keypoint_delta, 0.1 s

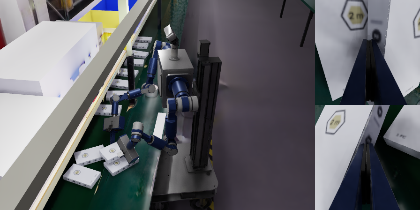R -289 1224 1350, -4 64 -77, -78 46 42, 0. L -214 1227 1247, -34 83 44, -51 -55 66, 0. Base. Camera 1305, 0 56 83, 100 0 0

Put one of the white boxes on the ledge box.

R511501477508497498507497497 L517500478499500498499500498 B500500500
